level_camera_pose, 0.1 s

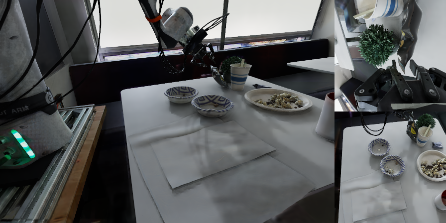R 228 191 903, 69 73 0, -73 69 -1, 38. Camera 287, -3 46 89, 100 6 0
R557548476569573500427569499038

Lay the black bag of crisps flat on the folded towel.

R552543474568573499427568501038
